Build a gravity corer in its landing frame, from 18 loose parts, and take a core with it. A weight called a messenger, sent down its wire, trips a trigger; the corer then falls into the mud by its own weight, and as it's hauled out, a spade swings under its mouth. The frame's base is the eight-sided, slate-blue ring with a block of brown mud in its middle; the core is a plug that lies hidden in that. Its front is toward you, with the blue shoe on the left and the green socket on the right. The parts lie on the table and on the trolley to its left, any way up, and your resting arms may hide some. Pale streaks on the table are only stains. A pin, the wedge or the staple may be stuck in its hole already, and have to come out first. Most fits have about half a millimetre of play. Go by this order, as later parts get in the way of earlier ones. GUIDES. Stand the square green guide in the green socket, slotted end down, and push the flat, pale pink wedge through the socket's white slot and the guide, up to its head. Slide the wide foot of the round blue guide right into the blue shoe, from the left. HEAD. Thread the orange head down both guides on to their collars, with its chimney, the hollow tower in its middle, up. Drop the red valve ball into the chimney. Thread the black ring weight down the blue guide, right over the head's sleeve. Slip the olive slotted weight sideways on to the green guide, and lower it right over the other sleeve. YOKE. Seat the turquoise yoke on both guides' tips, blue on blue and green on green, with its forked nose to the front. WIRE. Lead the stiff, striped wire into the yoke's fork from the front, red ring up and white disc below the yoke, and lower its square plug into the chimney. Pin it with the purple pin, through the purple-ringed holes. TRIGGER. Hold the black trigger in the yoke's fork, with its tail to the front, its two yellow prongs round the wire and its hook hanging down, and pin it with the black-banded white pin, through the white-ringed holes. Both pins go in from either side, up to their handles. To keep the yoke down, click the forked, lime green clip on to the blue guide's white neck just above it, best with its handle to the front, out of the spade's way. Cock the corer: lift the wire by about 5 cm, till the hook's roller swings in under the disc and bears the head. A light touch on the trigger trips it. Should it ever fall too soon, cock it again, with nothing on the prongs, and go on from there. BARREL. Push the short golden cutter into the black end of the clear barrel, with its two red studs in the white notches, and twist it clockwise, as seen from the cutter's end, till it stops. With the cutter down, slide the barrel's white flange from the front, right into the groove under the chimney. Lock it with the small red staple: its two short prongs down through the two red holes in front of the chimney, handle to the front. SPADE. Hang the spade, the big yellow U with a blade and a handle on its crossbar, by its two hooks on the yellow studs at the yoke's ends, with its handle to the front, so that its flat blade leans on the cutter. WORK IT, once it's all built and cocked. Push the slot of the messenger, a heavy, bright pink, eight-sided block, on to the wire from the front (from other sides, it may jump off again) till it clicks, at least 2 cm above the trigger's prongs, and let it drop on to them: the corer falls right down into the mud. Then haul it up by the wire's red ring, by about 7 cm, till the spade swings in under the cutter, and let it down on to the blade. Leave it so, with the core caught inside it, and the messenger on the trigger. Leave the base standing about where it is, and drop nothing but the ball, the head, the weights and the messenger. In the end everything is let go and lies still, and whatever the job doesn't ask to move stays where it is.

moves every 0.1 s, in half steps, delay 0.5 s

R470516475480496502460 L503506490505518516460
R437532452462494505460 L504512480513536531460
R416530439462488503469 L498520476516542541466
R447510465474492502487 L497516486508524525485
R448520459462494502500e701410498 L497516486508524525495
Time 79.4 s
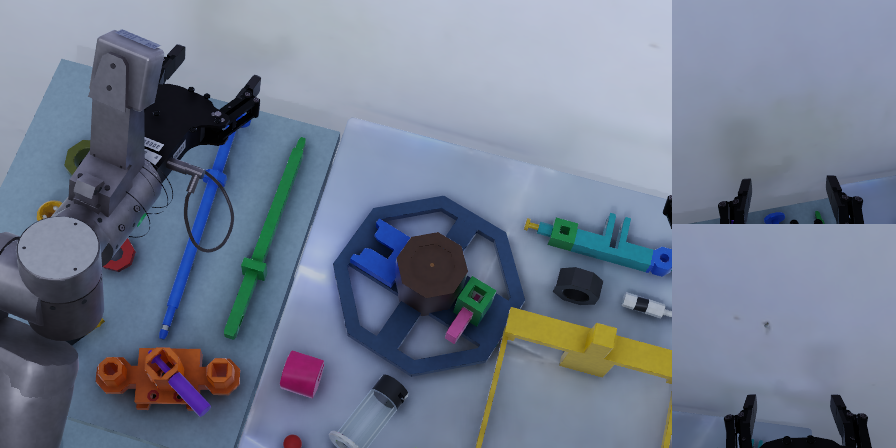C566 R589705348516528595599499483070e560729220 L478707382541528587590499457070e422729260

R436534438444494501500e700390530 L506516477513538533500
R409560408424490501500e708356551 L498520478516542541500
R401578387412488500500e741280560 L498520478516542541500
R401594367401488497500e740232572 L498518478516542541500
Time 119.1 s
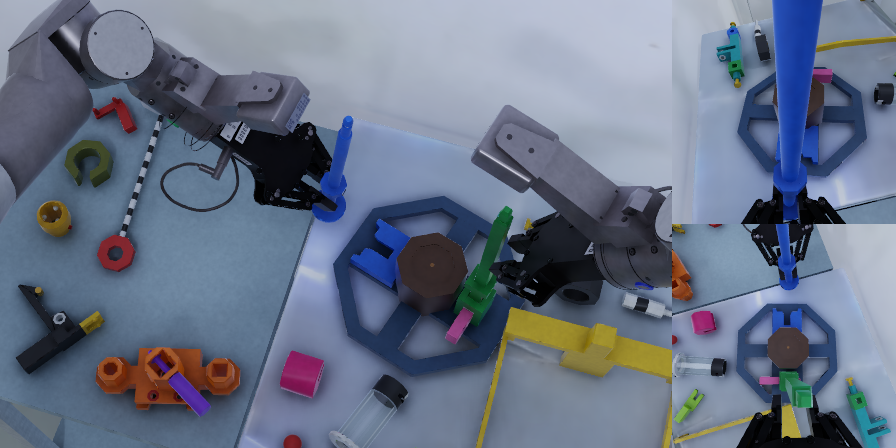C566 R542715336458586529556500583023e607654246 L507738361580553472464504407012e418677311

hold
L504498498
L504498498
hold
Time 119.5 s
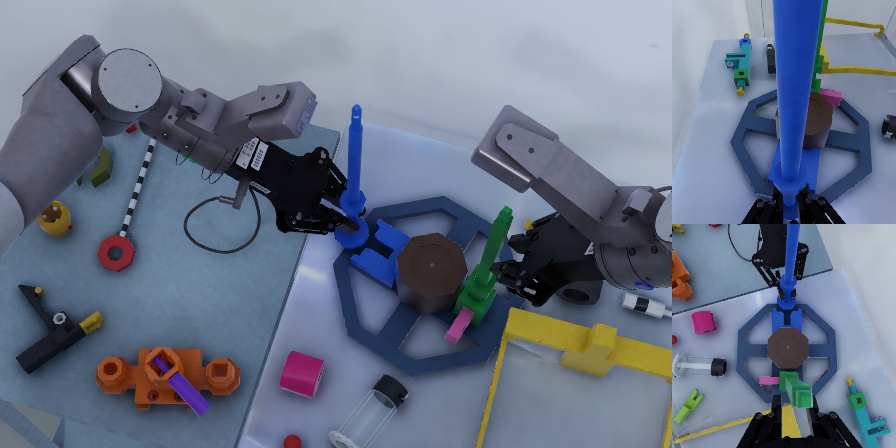C566 R542715336458586529556500583023e607654246 L510743358582550471467500406012e418680310

hold
L502504498
L502508498
L504510498
L504508498
L504504498
L506502495
L507502493
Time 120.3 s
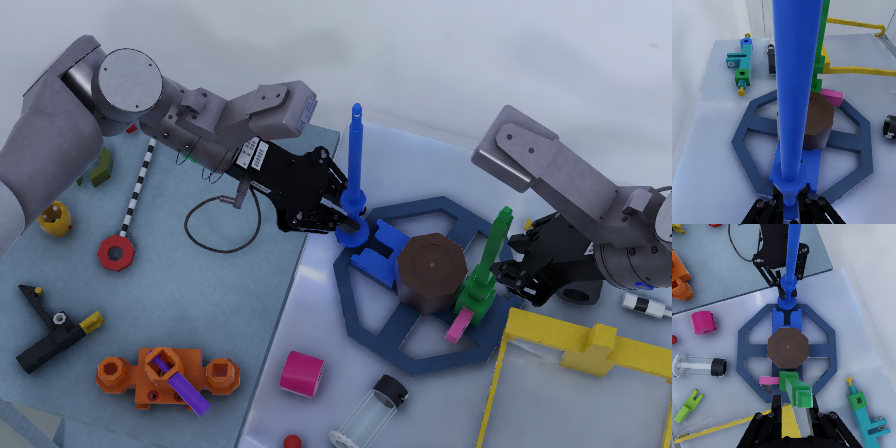C566 R542715336458586529556500583023e607654246 L511744358582550471467499406012e418680310

L509502493
L511500491
L511500491
L507500493
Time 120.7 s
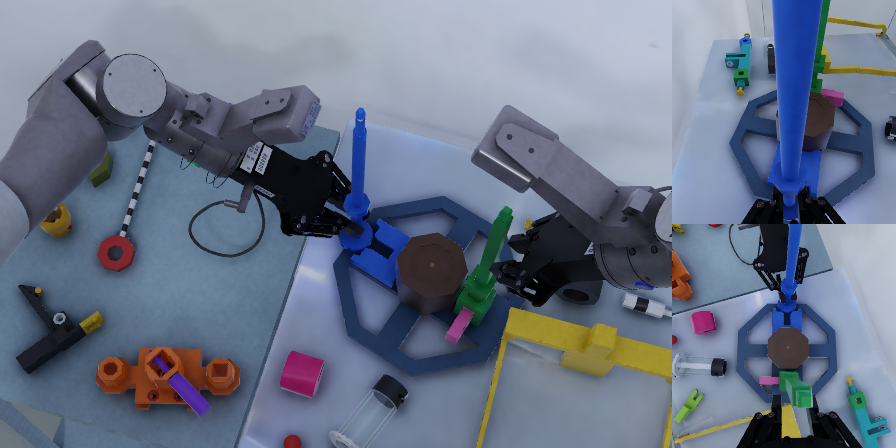C566 R542715336458586529556500583023e607654246 L512744357582550471467500406012e419681310

L508500495
L509500493e502488504
L509498493e502488504
L509500493
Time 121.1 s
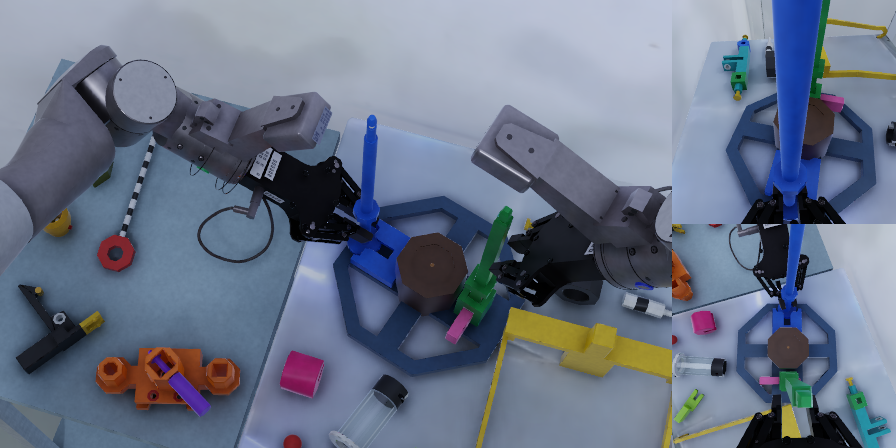C566 R542715336458586529556500583023e607654246 L515744355582550471467500406012e419680310

L511500491
L511498491
L511498491
L511498491
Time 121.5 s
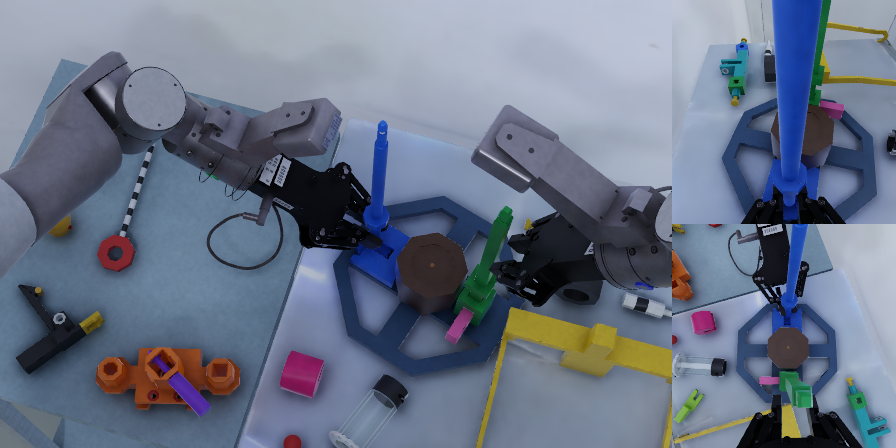C566 R542715336458586529556500583023e607654246 L516744354582550472467499405012e419680311

L509498493
L506498495
L506498495
L500500500
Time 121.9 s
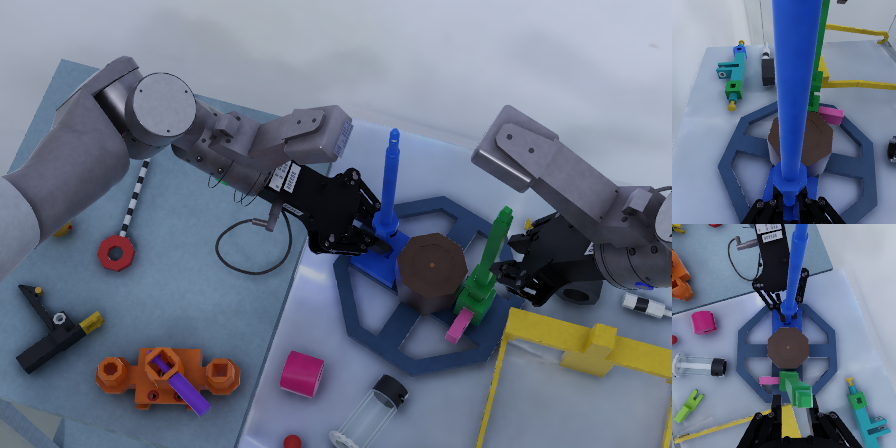C566 R542715336458586529556500583023e607654246 L519744353582550472467500405012e419679311

hold
hold
hold
hold
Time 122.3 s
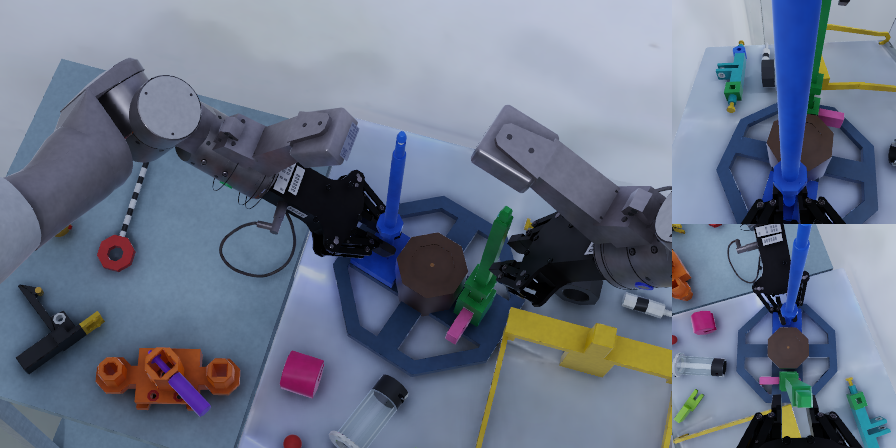C566 R542715336458586529556500583023e607654246 L519745352582550472468499405012e418679311

R500500500500500500515 L502500500500500500514
R500500500500500500515 L500500500500498500512
R500500500500500500510 L500500500500500500510
hold
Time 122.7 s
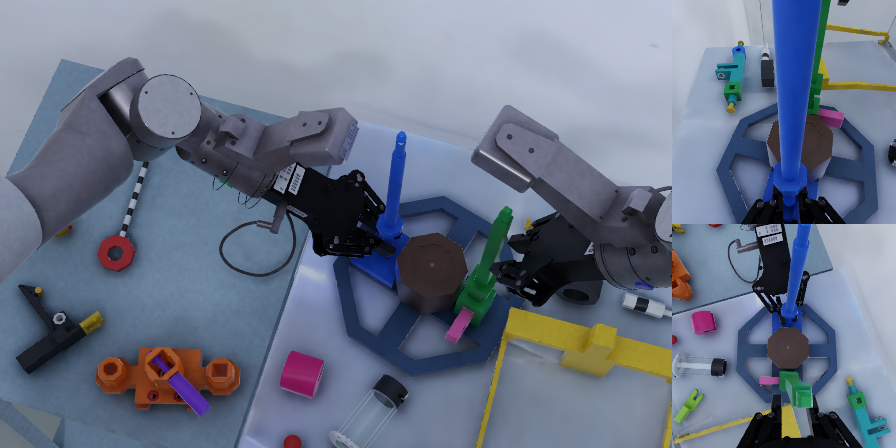C566 R542715336458586529556500583023e607654246 L519744352582550472467500405012e419679311

hold
hold
hold
hold
